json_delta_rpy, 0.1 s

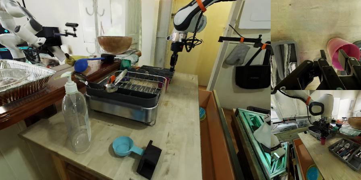R 502 -229 136, 3 13 -99, -2 99 12, 30. Camera 383 616 387, 36 -82 -45, -91 -42 3

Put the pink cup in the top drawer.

{"arm": {"position": {"x": 3.5, "y": 2.0, "z": 0.0}, "rotation": {"roll": 0.0, "pitch": -0.3, "yaw": 0.2}}}
